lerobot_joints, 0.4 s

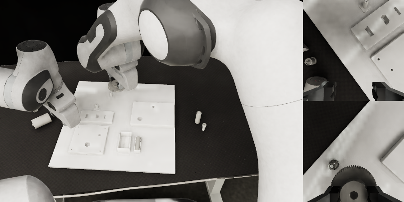R joints 34 40 -5 -100 8 141 123, 582 73 89, 0 4 -100, -82 -58 -2, 33. L joints 21 22 -16 -144 24 165 73, 454 258 61, 2 1 -100, -70 -71 -2, 45. Camera -122 3 726, 69 -5 -73, -7 -100 0
{"right_j1.pos": 33.6, "right_j2.pos": 40.1, "right_j3.pos": -4.9, "right_j4.pos": -100.4, "right_j5.pos": 8.3, "right_j6.pos": 141.0, "right_j7.pos": 122.8, "right_grip.pos": 42, "left_j1.pos": 20.9, "left_j2.pos": 21.5, "left_j3.pos": -15.7, "left_j4.pos": -144.3, "left_j5.pos": 23.9, "left_j6.pos": 164.8, "left_j7.pos": 73.0, "left_grip.pos": 58}

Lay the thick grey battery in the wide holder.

{"right_j1.pos": 36.6, "right_j2.pos": 46.5, "right_j3.pos": -6.6, "right_j4.pos": -92.3, "right_j5.pos": 6.7, "right_j6.pos": 138.3, "right_j7.pos": 127.9, "right_grip.pos": 0, "left_j1.pos": 28.4, "left_j2.pos": 24.4, "left_j3.pos": -17.7, "left_j4.pos": -139.9, "left_j5.pos": 24.1, "left_j6.pos": 161.7, "left_j7.pos": 87.7, "left_grip.pos": 65}
